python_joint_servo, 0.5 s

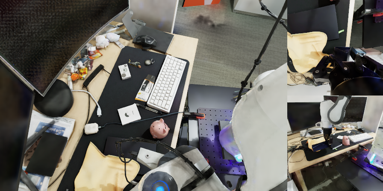R joints 15 3 16 -151 -3 153 -44, 362 223 91, -1 -1 -100, -97 23 1, 65. Camera 396 226 839, 3 -46 -89, -100 -6 0
arm.servo_j([0.263, 0.047, 0.280, -2.642, -0.054, 2.676, -0.769])
arm.gripper.move(0.065)

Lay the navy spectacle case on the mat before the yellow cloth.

arm.servo_j([0.305, 0.246, 0.223, -2.599, -0.217, 2.839, -0.638])
arm.gripper.move(0.025)
